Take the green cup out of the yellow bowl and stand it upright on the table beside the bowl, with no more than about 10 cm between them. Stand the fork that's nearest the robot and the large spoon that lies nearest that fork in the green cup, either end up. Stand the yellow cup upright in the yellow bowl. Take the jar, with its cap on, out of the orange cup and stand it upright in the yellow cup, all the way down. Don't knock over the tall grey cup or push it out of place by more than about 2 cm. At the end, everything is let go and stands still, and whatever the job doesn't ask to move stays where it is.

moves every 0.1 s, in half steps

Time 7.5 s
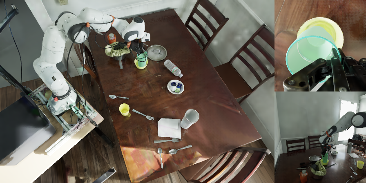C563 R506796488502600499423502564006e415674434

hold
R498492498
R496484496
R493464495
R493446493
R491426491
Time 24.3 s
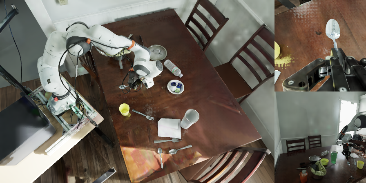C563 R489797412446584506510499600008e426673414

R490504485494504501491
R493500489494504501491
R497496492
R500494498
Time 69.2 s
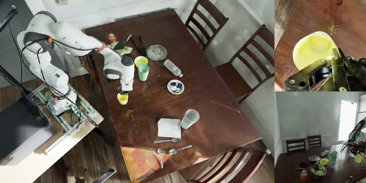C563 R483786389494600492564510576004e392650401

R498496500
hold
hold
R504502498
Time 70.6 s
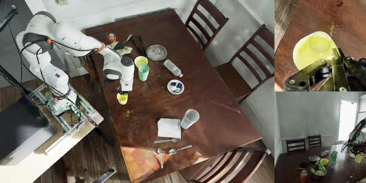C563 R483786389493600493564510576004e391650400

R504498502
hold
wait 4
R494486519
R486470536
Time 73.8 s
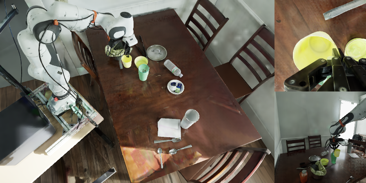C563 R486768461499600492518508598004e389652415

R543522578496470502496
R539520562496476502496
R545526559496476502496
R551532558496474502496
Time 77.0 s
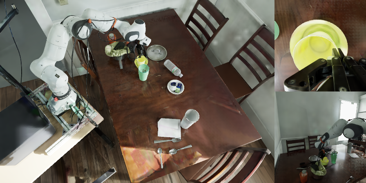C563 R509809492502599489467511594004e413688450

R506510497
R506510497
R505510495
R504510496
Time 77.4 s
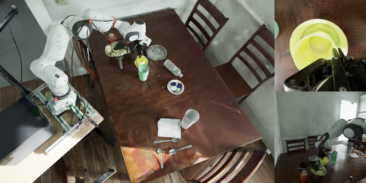C563 R509809492502599490466510593004e413688450

R504508496504500498522
R502508496502500498522
R502508496502500498521
R498506496500500500511
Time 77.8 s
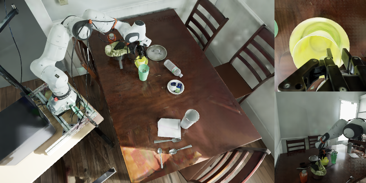C563 R510811491503600491466510594026e414688450

R496500498
R496498500
R498496500
R498496500
R498496500
R498496500
R498496500
R498496500
R494482497500500500515
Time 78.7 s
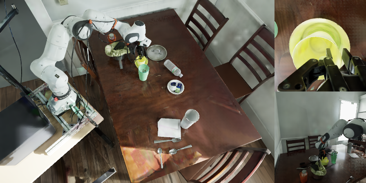C563 R510811491503600491466510594028e414688449

R489470495500500500515
R489440493500500500513
R487416491
R481406494
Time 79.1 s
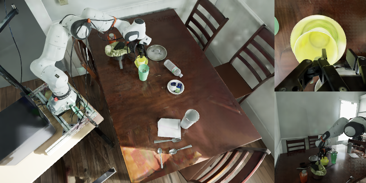C563 R510804493504600493466508594042e412685448

R471406497494498503500
R453420511492498503500
R436434524492500503500
R436450524492502503500
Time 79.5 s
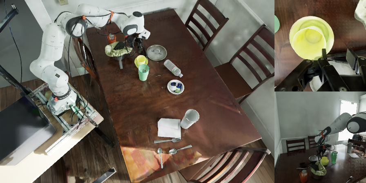C563 R505793498504600495464506593042e408679446

R431458528492502501508
R429462528492502501508
R425462531492500501506
R440468519492502501500
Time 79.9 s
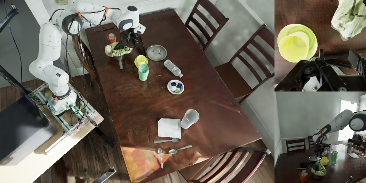C563 R496788506503600496462505592050e403675446

R438470521492500501506
R437474525492498501506
R429474534494496501505
R440478525494498501500
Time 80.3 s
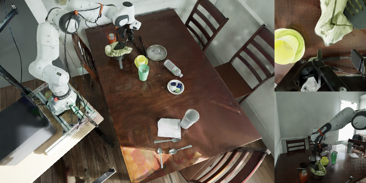C563 R488785513503600496459505591056e399673446

R437480527494498501506
R435482530494498503506
R428482537494496503505
R442486525494498501500
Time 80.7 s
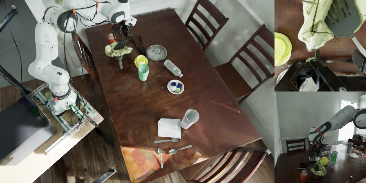C563 R479783521502600498455503589062e396672447

R441488529494498501505
R439492531494498501505
R432494538494496501500
R445494527494498499500
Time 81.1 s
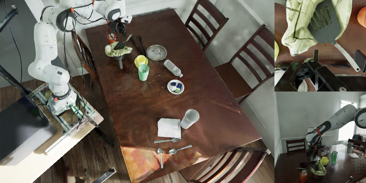C563 R469783528501600499451501587068e393671448

R443498531494498499500
R444502535496498498500
R439504543496496498500
R454504534
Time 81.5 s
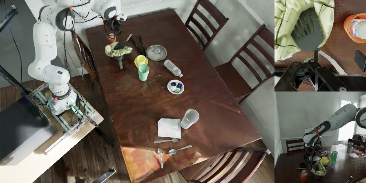C563 R459784535499600500447500585068e391671449

R454510540498498496500
R462514539498498496500
R465518542
R471520542497498494500
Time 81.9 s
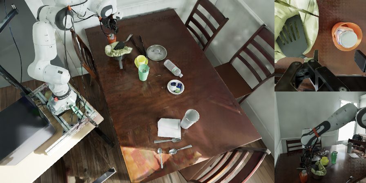C563 R451785540497600500444498583068e389671450

R486520534497500494500
R493522527497502492500
R499524522497502492500
R500524520497502494500
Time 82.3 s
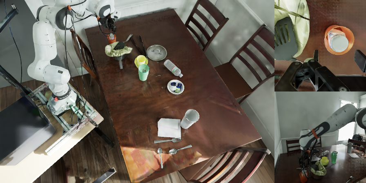C563 R447787543497600501442498582067e388672451

R500524520497502494500
R502522518497504494500
R502520518497504494500
R502520518497504494500
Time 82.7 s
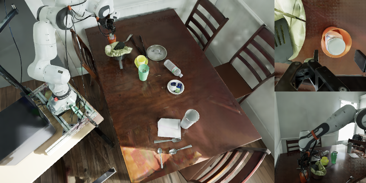C563 R445789544497600501441498581067e388673452

R502518518499504494500
R506516517499504494500
R508514513497504494500
R509512511497506494500
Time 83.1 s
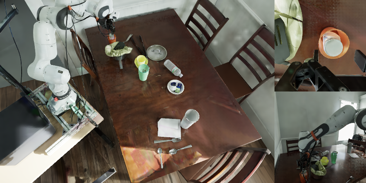C563 R444790545497600501441498580067e387674452

R511510509497506494500
R513510509497506494500
R513510509497506494500
R511508509497504494500
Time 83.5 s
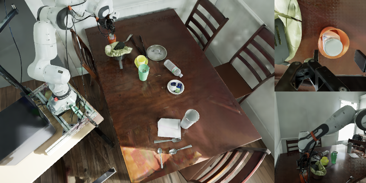C563 R444790546498600501442498582067e388674453

R511506507497502494500
R508504503
R506500499
R504498498
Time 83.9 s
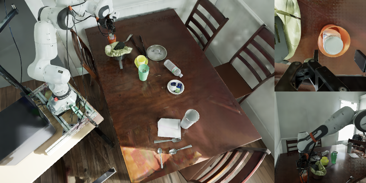C563 R445791547500600500443500582067e388676454

R502496496
R500498496
hold
R498498496
R498498496
R498498496
R498498496
R498498496
R498498496
R498498496
R498498496
R498498496
R498498496
R498498496
R496516498
R494532501
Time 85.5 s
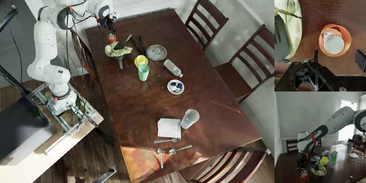C563 R445792547500600499443501582067e387676454

R494548503
R497562506
R499564508
R499560508
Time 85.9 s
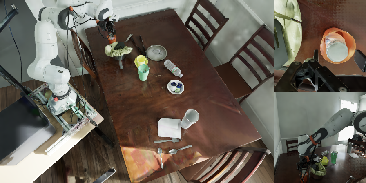C563 R444798545501600498442502582067e388677456

R499546508
R499532508
R499520510
R499514512
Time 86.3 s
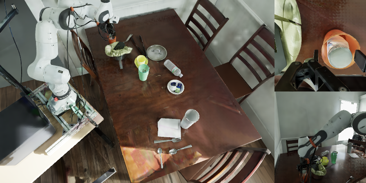C563 R444802545501600498442502582067e388679457

R497512512
R497512512
R499512512504500504460
R499510508502502504460
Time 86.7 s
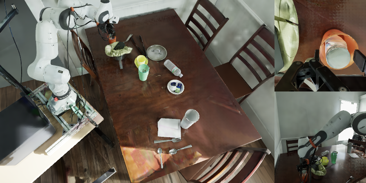C563 R444803546501600499443501582059e388679457

R503506506502500504460
R503502506502500502460
R503498506502498502460
R503498506500498500460
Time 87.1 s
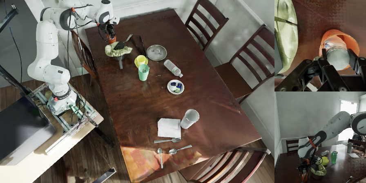C563 R444803546500600500443500582041e389680457

R500498504500500500460
R500498504500500500460
hold
hold
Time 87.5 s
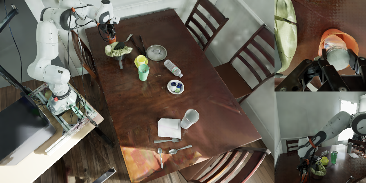C563 R444803546500600500442500582041e389680457

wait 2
R497486494
R495474491
R494448487
R492424483
R492388481
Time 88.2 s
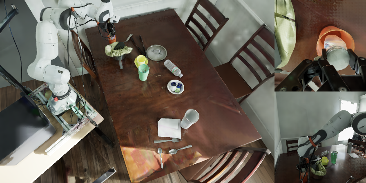C563 R444799548500600502442498582041e388678456

R491362475
R495356472
R501362470494500499490
R523382457492500497490
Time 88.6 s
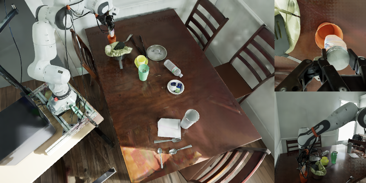C563 R444780548498600504442496581041e387671450

R544400445492502497490
R540434449492502497490
R527462457492500497490
R510482469492498497490
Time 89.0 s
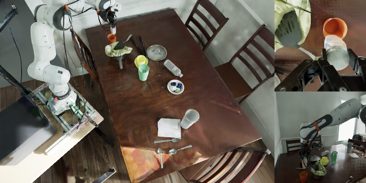C563 R450771544498600503443496582041e388668446

R499492476492498497490
R497492478494498497490
R497492478494498497490
R496492482494500497490
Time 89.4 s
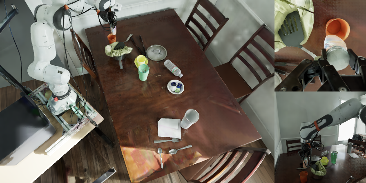C563 R450771543499600501442499582041e388668446

R494492485
R495492491
R497494492
R499498494
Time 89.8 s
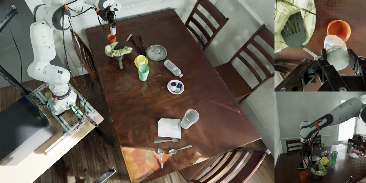C563 R450770542500600500442500581041e387667446

R499502494
R500502496
hold
hold
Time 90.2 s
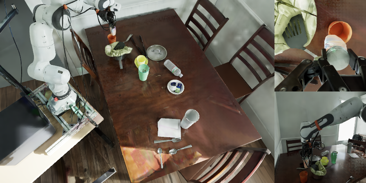C563 R450770541500600499443501582041e387667445

R500500504
R502500504
R502500504
R502500504
R502500504
R502500504
R502500504
R502500504
R502500504
R502500504
R517490488
R529480470
R547468452
R557462437
R555464433
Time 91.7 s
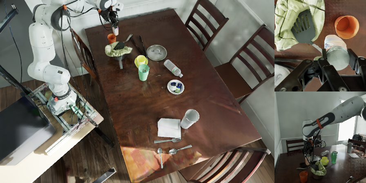C563 R457765536502600500445501583041e388665443

R554468429500494504490
R552472428499494506490
R554474425497494506490
R535480442497494506490
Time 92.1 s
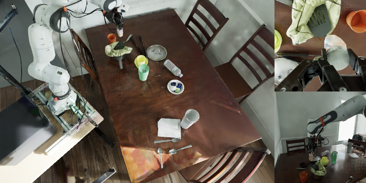C563 R467761527502600501445500584041e390663438

R539484441497494506490
R541488441497494506490
R552490431497494506490
R540492443499494506490
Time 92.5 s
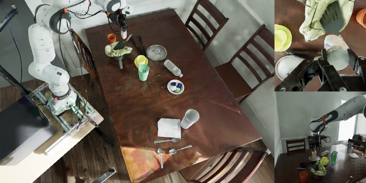C563 R475759520502600501445501584041e392662436

R543496441499494506490
R543498441499494506490
R549500436499494506490
R536500447499494506490
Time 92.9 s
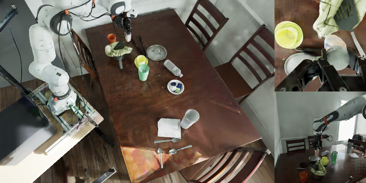C563 R484758511503600500445502583041e395662434

R540506447499494506490
R544510447499494508490
R553516439501494508490
R543516453501494508490
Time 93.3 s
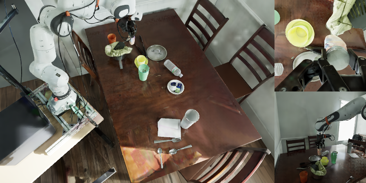C563 R492759503503600499444502583041e397662433

R547524452501494508490
R547530456501496508490
R557534453503496508490
R547528468503496506490
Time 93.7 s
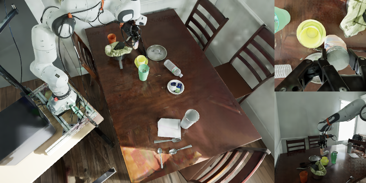C563 R499761493502600498444503583041e400663432

R553532468505496505490
R559534471504494504490
R561536473504494504490
R567546472504496504490
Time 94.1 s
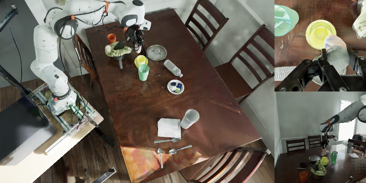C563 R505765486501600498444502583041e404665432

R568556476504496504490
R553578492506496501490
R539594506506496501490
R524578517504494502490
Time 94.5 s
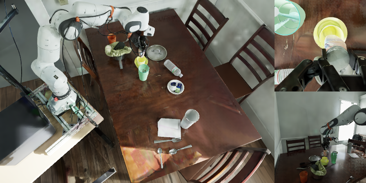C563 R511774482501600497444503583041e408668433

R514584520504494504490
R510588521506496503490
R512574519508496503490
R512578513506496503490
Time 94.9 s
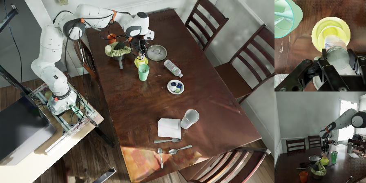C563 R512784483501600497444503583041e411673437

R509576509506496503490
R507572509506496503490
R505562511508496503490
R503554510508496503490
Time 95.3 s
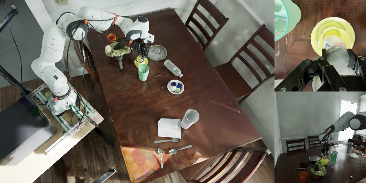C563 R512792483501600497444503583041e413676439

R501548508508496503490
R499542506506498503490
R496538504506498503490
R496536504506498503490
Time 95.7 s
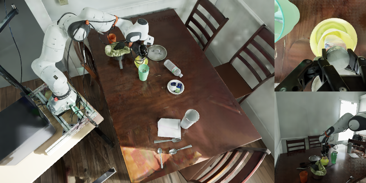C563 R512797483501600497443503582041e414677440

R496534504508498503490
R496534504508498503490
R499534506508498503490
R499528506506496503490
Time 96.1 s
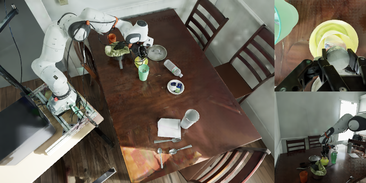C563 R511799482501600497444503583041e414678440

R501522506506496503490
R501518508506496503490
R503516508506498503490
R503516508506498503490
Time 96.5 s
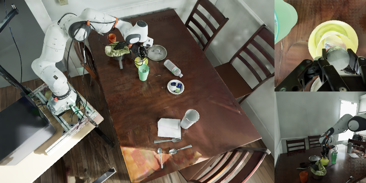C563 R511800483500600498443502582041e415678440

R503514506506498501490
R504510504
R504506504
hold
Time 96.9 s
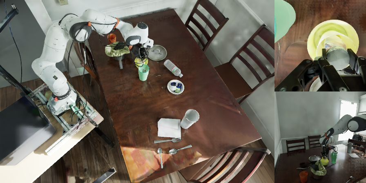C563 R511802483500600500443500582041e416679440

hold
hold
R498498502500500500522
R498498500500500500522
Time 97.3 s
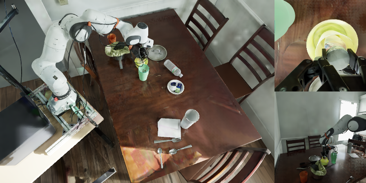C563 R511802483500600500442500582045e416679440

R496486496500500500525
R493474495500500500518
R489448491500500500510
R485422490
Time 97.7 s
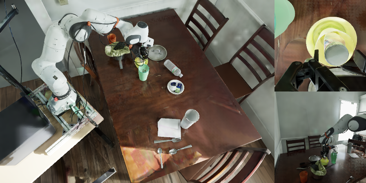C563 R512799484501600501442500582067e415678439

R482388486498500502512
R475366479495500505511
R480356480493500505519
R488354485493502505510
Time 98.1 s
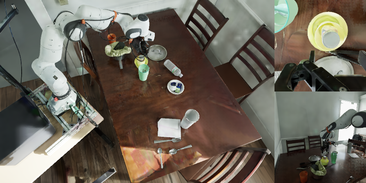C563 R513782485501600504441497581084e411672435

R488398485490502503509
R488444483490504503500
R486482480488504503500
R484502480488506503500
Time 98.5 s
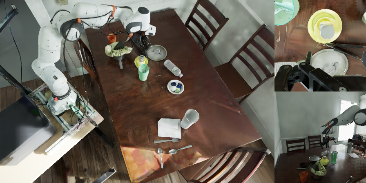C563 R513771486501600505441497580088e409668432

R486504480488506503500
R486504480488506503500
R488502483490504503500
R493502489494502501500
